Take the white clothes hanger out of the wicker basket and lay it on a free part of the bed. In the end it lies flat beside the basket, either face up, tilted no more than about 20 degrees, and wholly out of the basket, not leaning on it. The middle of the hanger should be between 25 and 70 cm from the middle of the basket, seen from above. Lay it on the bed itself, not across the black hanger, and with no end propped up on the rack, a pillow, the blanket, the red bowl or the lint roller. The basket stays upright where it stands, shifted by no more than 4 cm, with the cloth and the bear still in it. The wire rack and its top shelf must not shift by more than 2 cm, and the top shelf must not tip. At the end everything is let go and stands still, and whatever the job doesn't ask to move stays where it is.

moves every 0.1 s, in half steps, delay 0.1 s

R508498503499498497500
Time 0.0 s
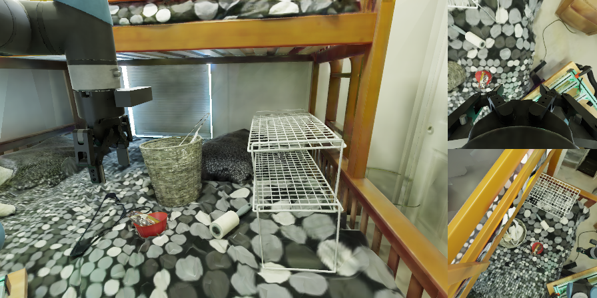C518 R445546355499600501491501400085

R529494514496494494500
R563486532490488486500
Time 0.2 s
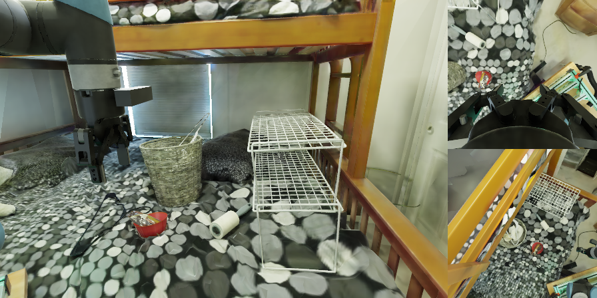C518 R446545356500600501492501400085

R594482558486482478500
R620478588483478469500
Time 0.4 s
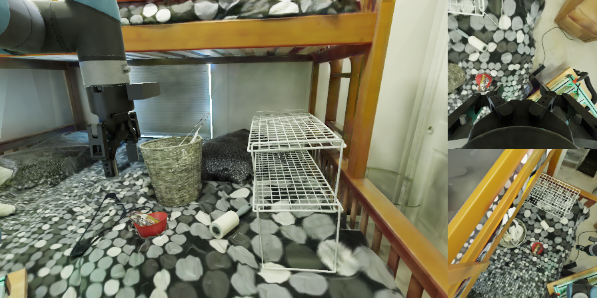C518 R452543359505600498496498400085

R635478625483474463500
R642480665485474457500
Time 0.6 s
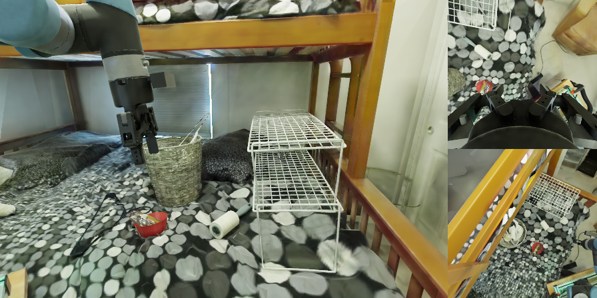C518 R463541367516599494502493400085

R631488708487472453500
R609498747492472449500
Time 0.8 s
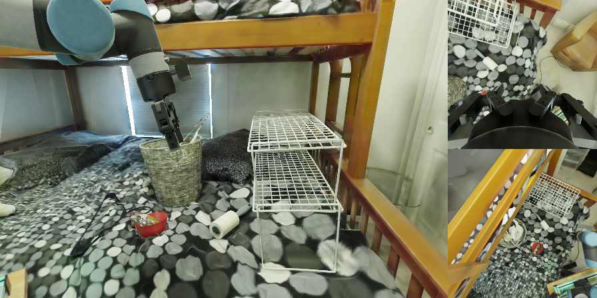C518 R476539383531595491510488401085

R575508778497472446500
R534520795504476446500
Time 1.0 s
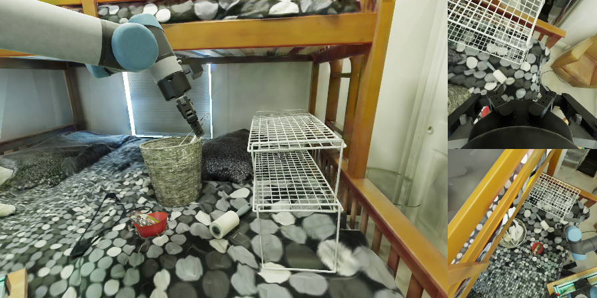C518 R486538406547588493516484403085

R485534800508478448500
R441546788513480451500
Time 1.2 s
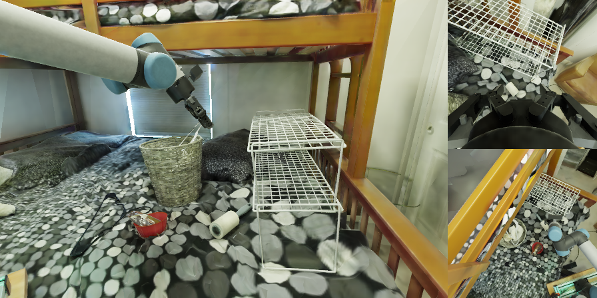C518 R489539433562579499521482404085

R405556763517482457500
R381562730519484464500
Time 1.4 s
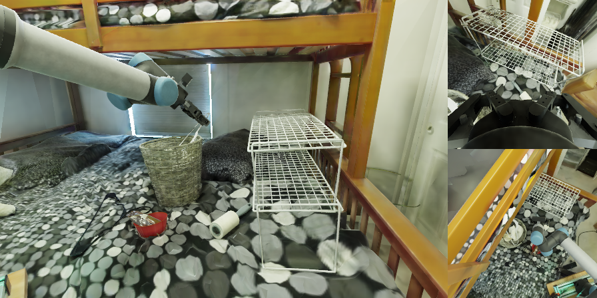C518 R483543459573568506524483404085

R371564688519486470500
R378560644517490476500
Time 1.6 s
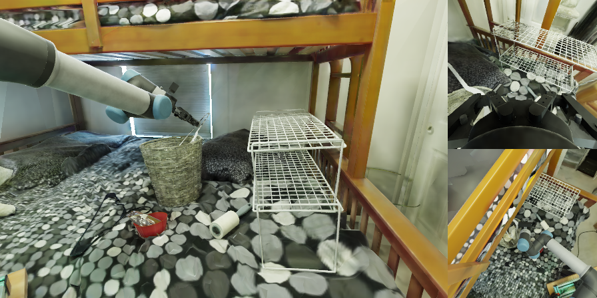C518 R472548480580558514527486405085

R400550601515492482500
R435536558508496490500
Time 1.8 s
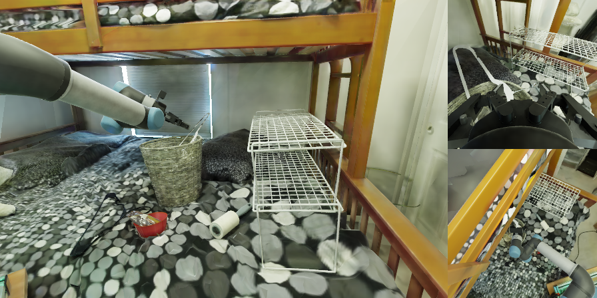C518 R461552492583551520529490405085

R470522526
R491512507
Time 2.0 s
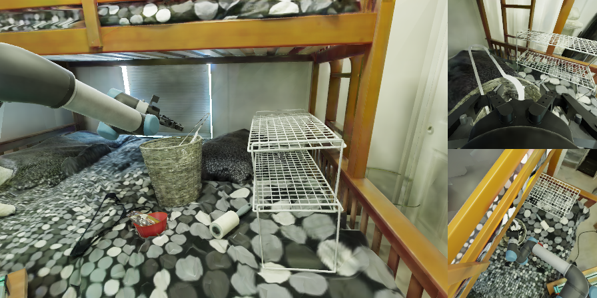C518 R456555497585548523530492405085

R497510501
R498510499
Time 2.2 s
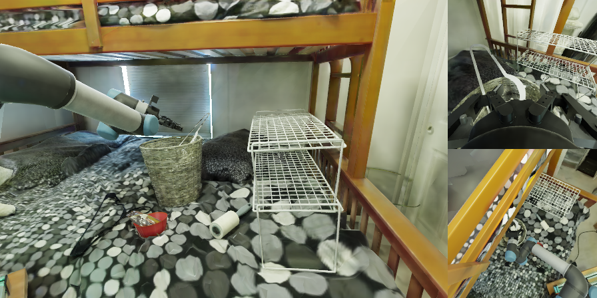C518 R455555498585548523530492405085

R500510500
R500510500
R500506500
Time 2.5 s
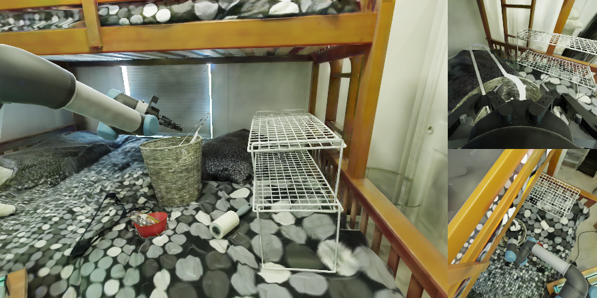C518 R455555498585548523530492405085

hold
hold
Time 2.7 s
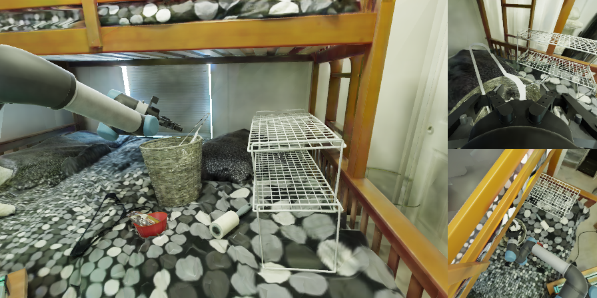C518 R455556498585548522530491405085

hold
R498502499500500500464
R498502499500500500464
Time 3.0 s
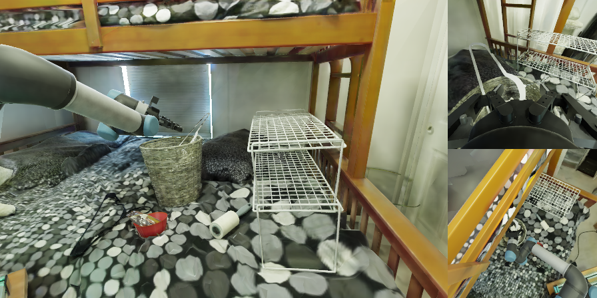C518 R455556498585548522530491405084

R500502500500500500467
R500500500500500500483
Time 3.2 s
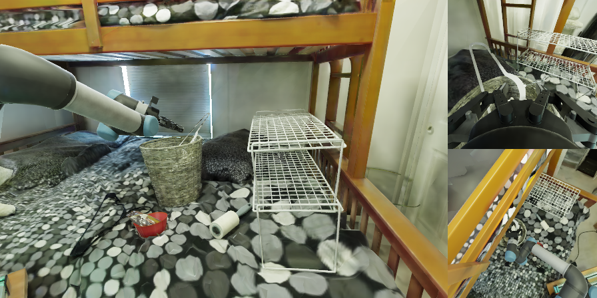C518 R455556498585548522530491405058

hold
hold
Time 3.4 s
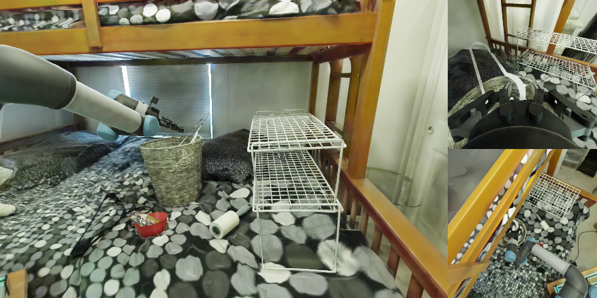C518 R455556498585548522530491405049

hold
R513536500
R535608497499504502500
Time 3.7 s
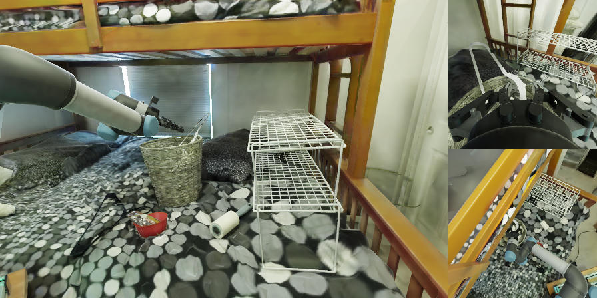C518 R455556498585548522530491405049

R544638494497506501500
R532592494
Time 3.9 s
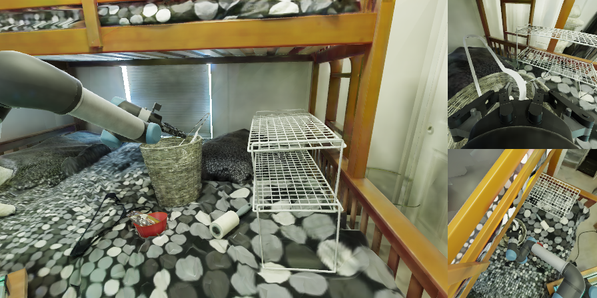C518 R458567498585549521529491405049

R511528498
hold
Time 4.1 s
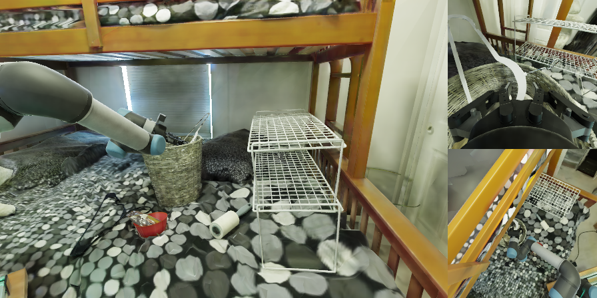C518 R461574497585549520528490404049

hold
hold
R503500499500500500460
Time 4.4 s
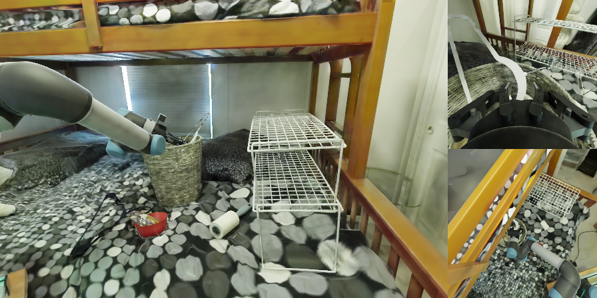C518 R461574497585549520528490404049

R503500499500500500460
R501500498500500500460
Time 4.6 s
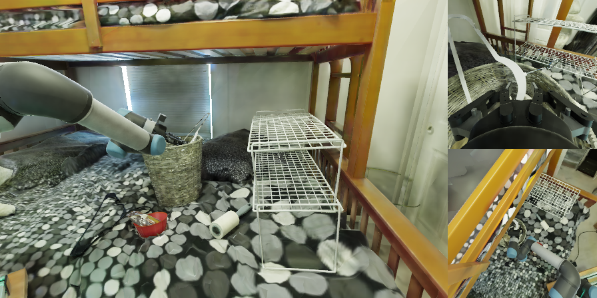C518 R461574497585549520528490404038

R500500500500500500470
R500500500500500500478
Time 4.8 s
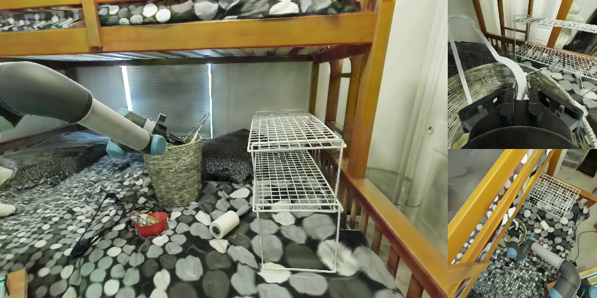C518 R461574497585549520528490404022

R500500500499500502478
R500500500499500502478
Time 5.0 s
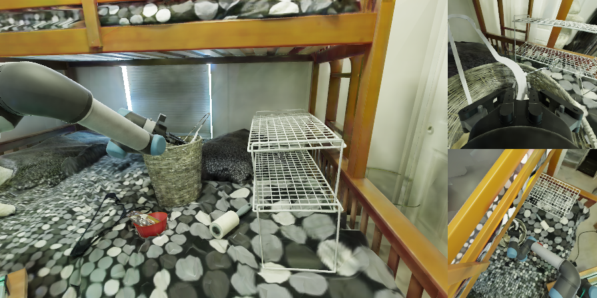C518 R461574497585549520528490404022

hold
R506490506
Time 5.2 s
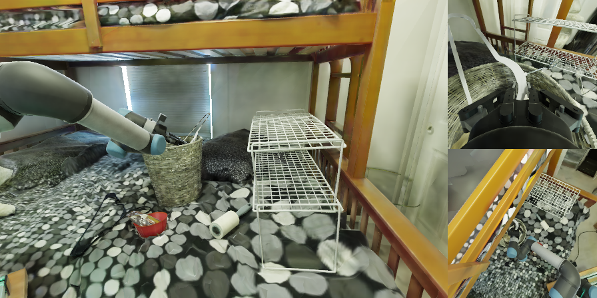C518 R461574497585549520528490404022

R512484515
R518478521501500498490
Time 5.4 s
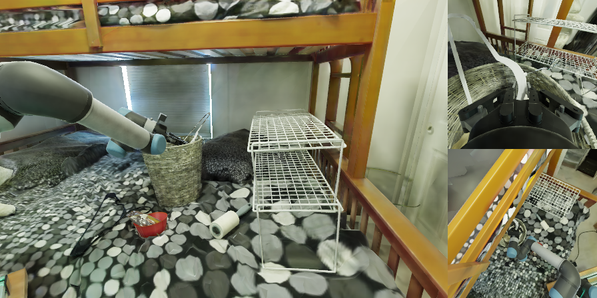C518 R461573498585550520528490404022

R518480521
R518484517
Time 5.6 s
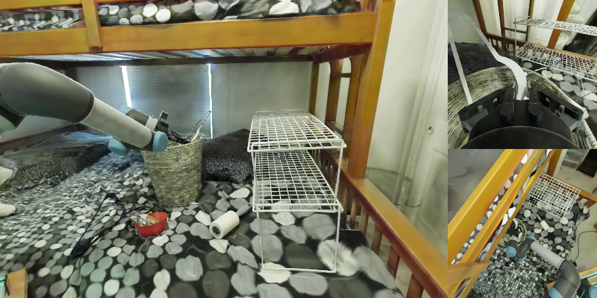C518 R463572500585549520528490404022

R518484517
R517482519
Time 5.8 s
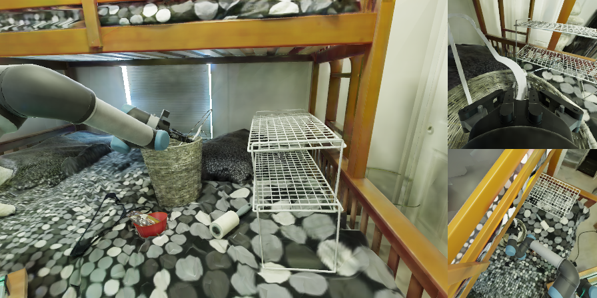C518 R464570501585549520528490404022

R518480521
R518480521503498499490
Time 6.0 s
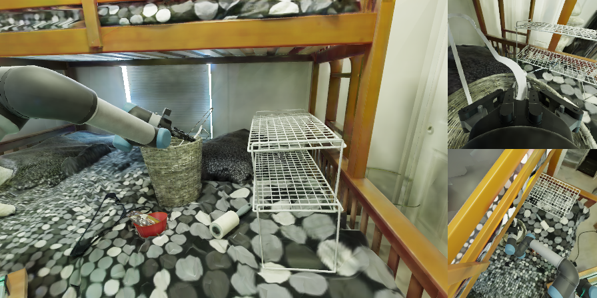C518 R466568503585549520528490404022

R518480521
R518480521
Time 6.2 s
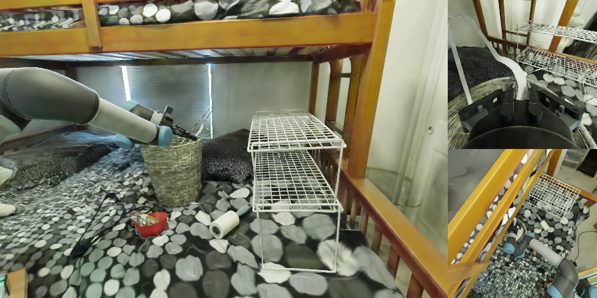C518 R467567504585548520528491405022

R518480521
R515484518
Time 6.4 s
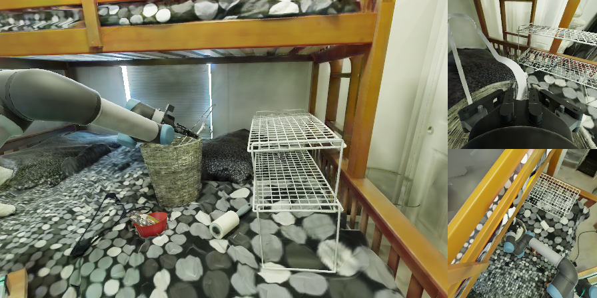C518 R469565506585548521528491405022

R513484517
R515482518
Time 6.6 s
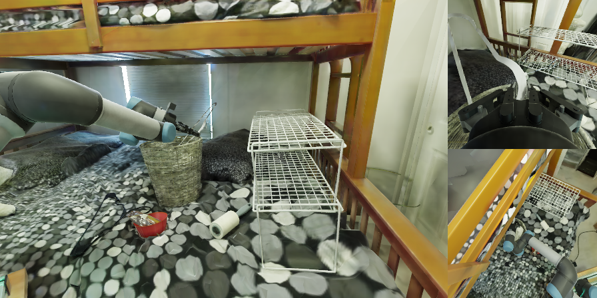C518 R470563508585548521528491405022

R518480521
R518480521502498501490
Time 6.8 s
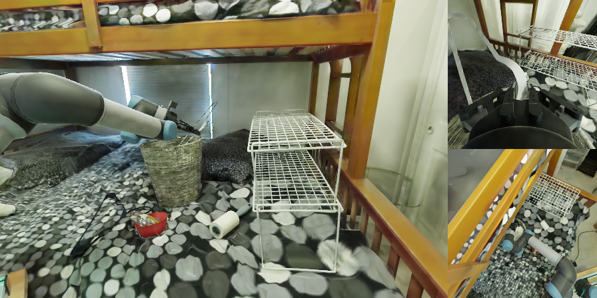C518 R472562509585548521528491405022

R518480521
R518478521
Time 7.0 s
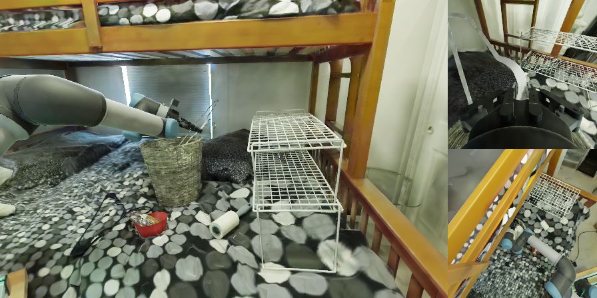C518 R473560511585548522529492405022

R518480521
R514484515
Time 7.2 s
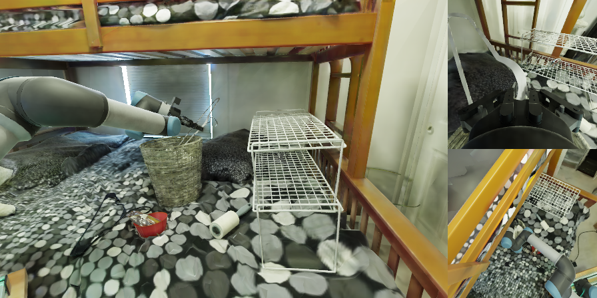C518 R475558513585548522529492405022

R510484508506492515490
R508482503510486527490
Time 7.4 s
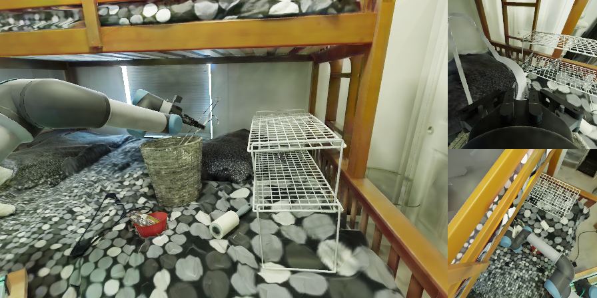C518 R476557514584549522530492405022

R503478497513482536490
R500476494514484534490
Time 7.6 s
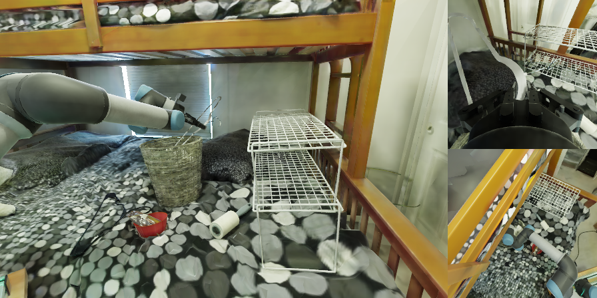C518 R477557515578556528535498406021

R497474490514484534479
R499472489514484534481
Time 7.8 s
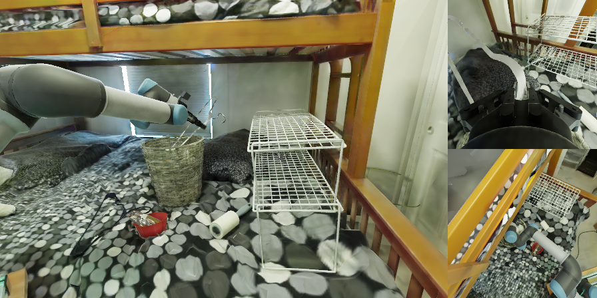C518 R476556514569564534540506408019

R498470489514484534481
R498468489514484534481
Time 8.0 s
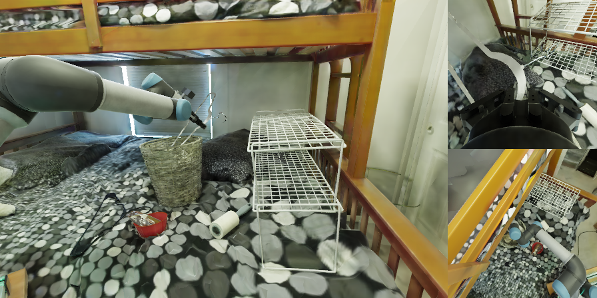C518 R476555513560570540543514411019

R496468488514484532490
R498468489512484532490
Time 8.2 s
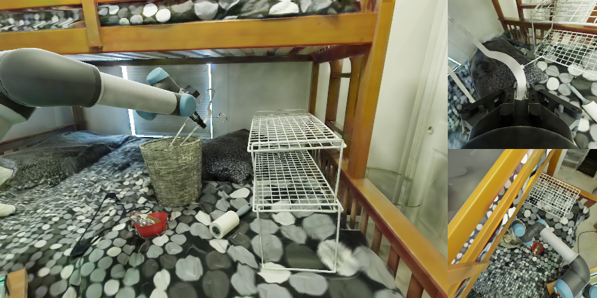C518 R476554513550574545546522414019

R497472490510486527490
R498472493508488520490
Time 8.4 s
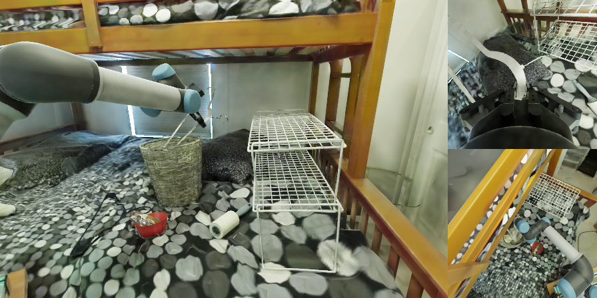C518 R476553512539577550547530417019

R498474495507494509490
R499476496
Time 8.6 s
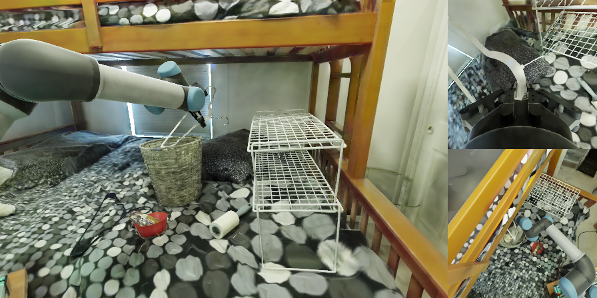C518 R476553511533578553548534419019

R499480497
R499480497
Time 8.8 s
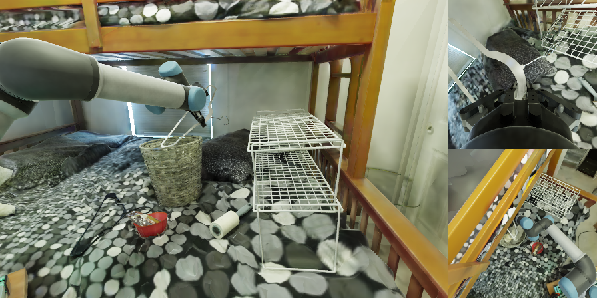C518 R476552511532578553548535420019

R499480497
R498486499
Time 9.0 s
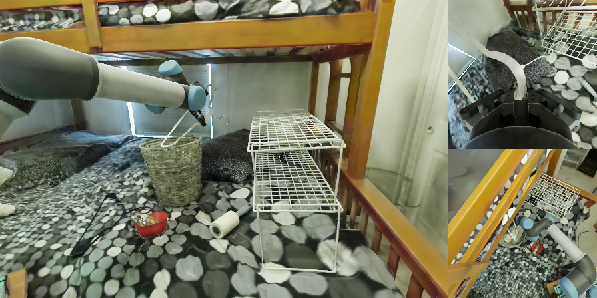C518 R476551511532578554548535420019

R500492500
R500496500
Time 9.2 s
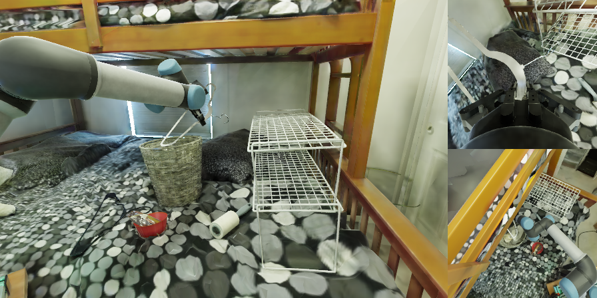C518 R476550511532578554548536420019

R500496500
hold
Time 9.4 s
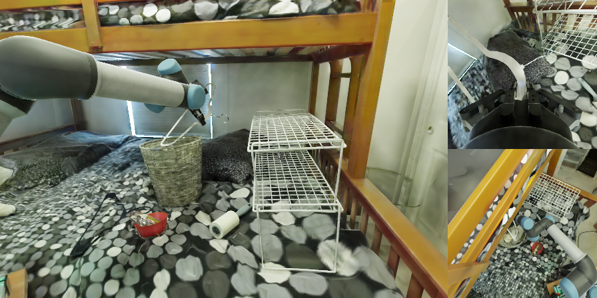C518 R476550511533578554548536420019

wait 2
R477494498497498501490
R412478491492490504490
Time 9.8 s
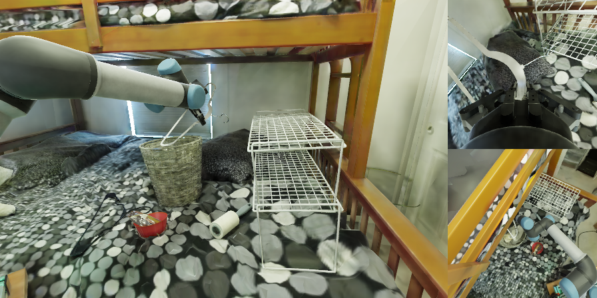C518 R475550511532578554548536420019

R321458472485480507490
R236442443479470512490
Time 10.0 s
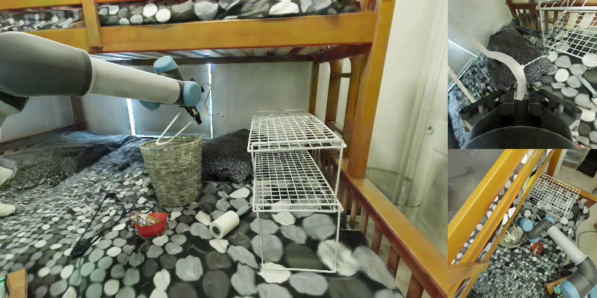C518 R467548510530579553550534421019

R180438404473462512490
R282460427482474509490
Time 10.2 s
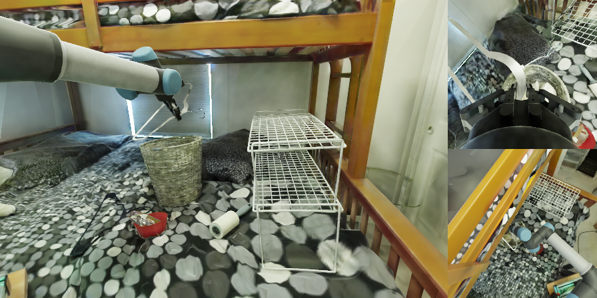C518 R442542504521584550557531424019

R274466394478472507490
R251470351474468508490
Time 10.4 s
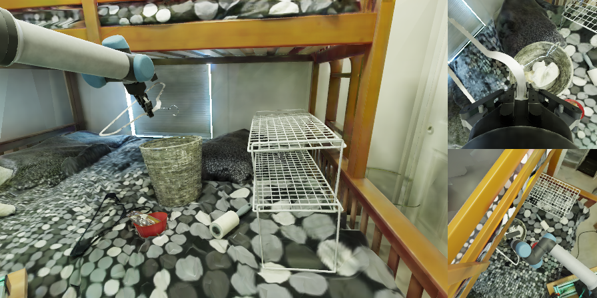C518 R420538496515588546563528427019

R279476367478470507490
R306484352479472505490
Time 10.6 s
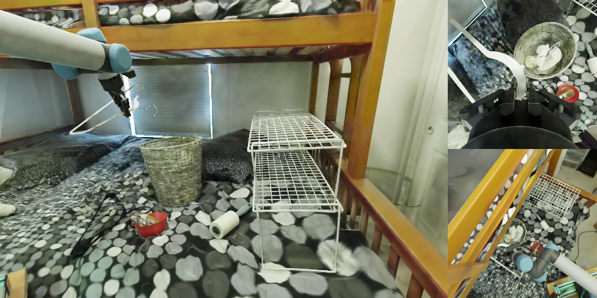C518 R396535482508591540570523432019

R313494330477470505490
R338496349480474504490
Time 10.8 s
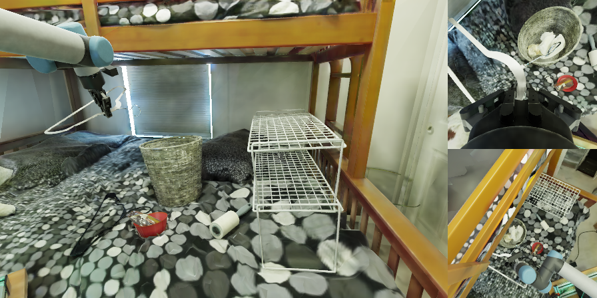C518 R382533470503594535574521436019

R379500365485478501490
R403506378485482501490
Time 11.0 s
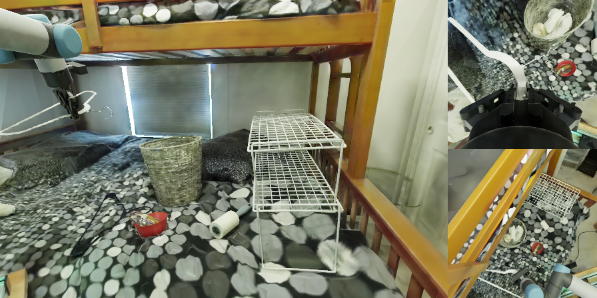C518 R367533456500596529579518442019

R403508376485480501490
R459506446493492502490
